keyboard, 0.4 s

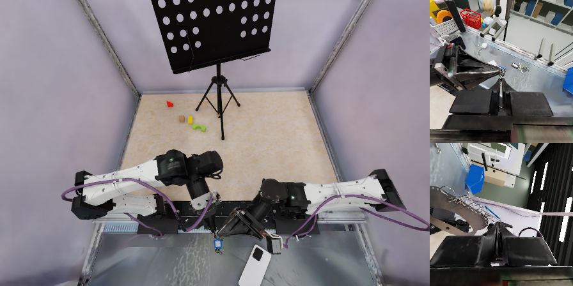R 5 562 11, -67 5 -74, 16 -96 -21, 3. L -28 568 29, 39 27 -88, -90 -11 -43, 2. Camera 860, -3 87 48, 100 4 0

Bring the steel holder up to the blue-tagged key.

R> x3 L> w1 x2
